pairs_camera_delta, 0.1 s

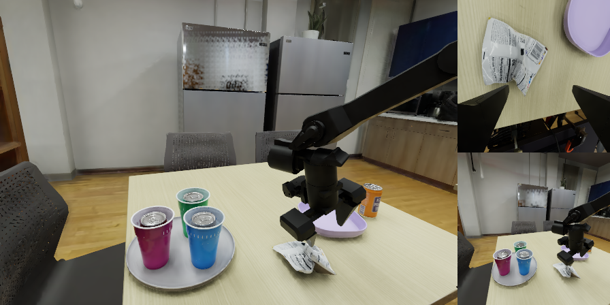R 214 175 491, 25 87 43, 86 -40 31, 86. Camera 393, 3 -96 -26

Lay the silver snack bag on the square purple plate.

position x=-2 y=+3 z=-22 rotation rx=-1.1 ry=-1.6 rz=-4.3 grip=+1
